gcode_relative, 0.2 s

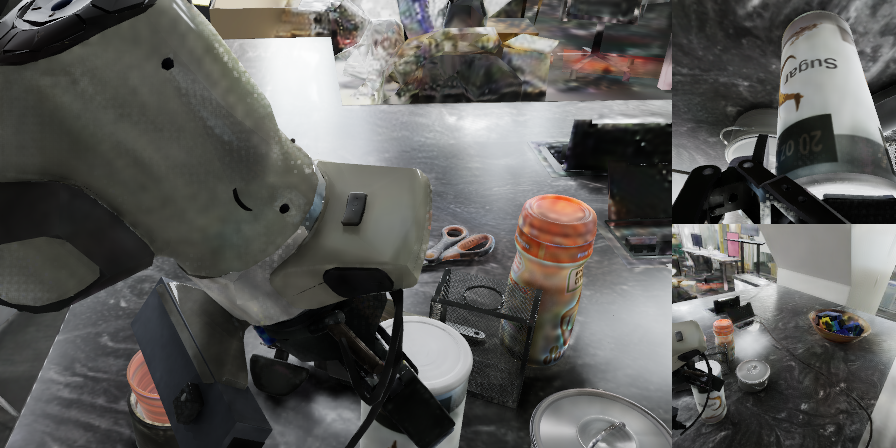R 481 39 139, 49 12 -86, -24 97 0, 89. Camera 353 -280 494, 20 83 -52, 97 -23 0

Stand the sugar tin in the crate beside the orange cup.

G91 G1 X0.0 Y0.0 Z0.0 A0.0 B0.0 C0.0 S89.3
